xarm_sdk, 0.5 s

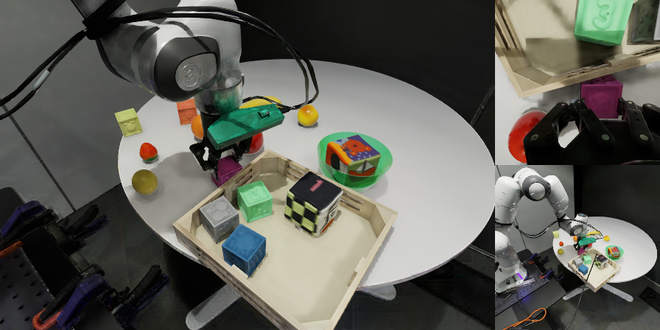R 527 -91 36, 0 0 -100, -95 30 0, 48. Camera 210 -436 461, 56 50 -66, 64 -77 -2
arm.set_servo_cartesian([527.4, -91.0, 35.9, -180.0, 0.1, -107.3])
arm.set_gripper_position(466)

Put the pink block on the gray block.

arm.set_servo_cartesian([520.3, -97.5, 131.4, -180.3, 0.1, -113.6])
arm.set_gripper_position(83)
